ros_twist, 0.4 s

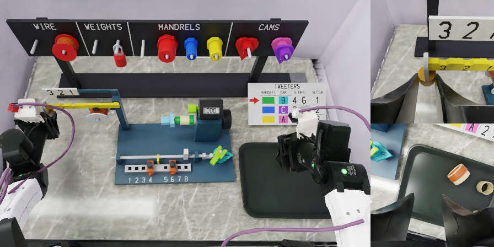R 268 -305 191, 62 17 -76, 27 -96 1, 47. L 410 383 178, 99 1 -13, 1 -100 0, 27. Camera -24 5 951, 46 -3 -89, -2 -100 3

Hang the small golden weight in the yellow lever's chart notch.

right_twist: {linear: {x: 0.000, y: 0.000, z: 0.000}, angular: {x: 0.00, y: 0.00, z: 0.00}}
right_gripper: {position: 0.046}
left_twist: {linear: {x: 0.000, y: -0.025, z: 0.000}, angular: {x: 0.00, y: 0.00, z: 0.00}}
left_gripper: {position: 0.000}
